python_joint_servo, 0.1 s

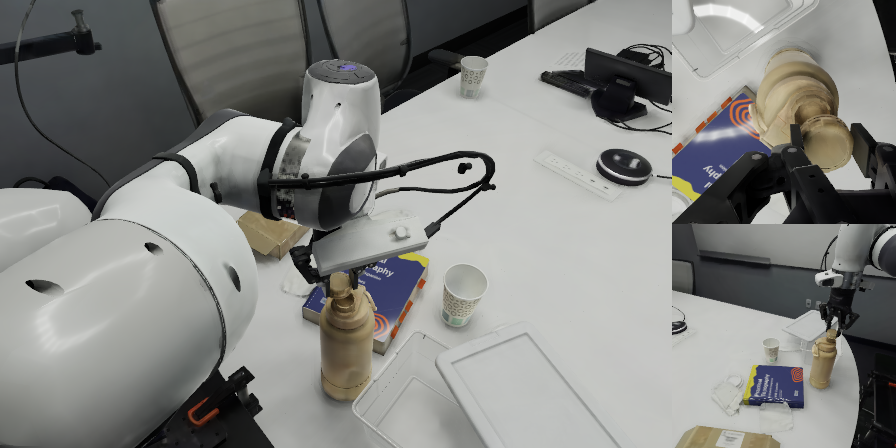R joints -120 62 96 -149 -71 110 -41, 376 -140 290, 0 -1 -100, -93 37 0, 39. Camera 55 -498 888, 47 54 -70, 75 -66 0
arm.servo_j([-2.087, 1.083, 1.677, -2.600, -1.246, 1.924, -0.712])
arm.gripper.move(0.039)

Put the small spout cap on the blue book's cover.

arm.servo_j([-2.085, 1.086, 1.681, -2.599, -1.242, 1.918, -0.712])
arm.gripper.move(0.000)
